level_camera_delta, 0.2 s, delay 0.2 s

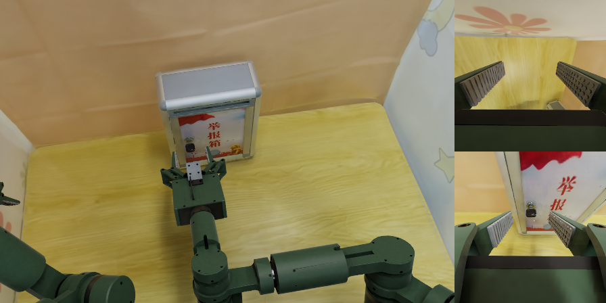R -81 802 448, -16 51 85, 98 0 18, 66. L -423 785 274, -2 95 30, -14 -30 94, 85. Camera 953, 0 87 50, 100 0 0

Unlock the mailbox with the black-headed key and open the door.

R499501508501501500492
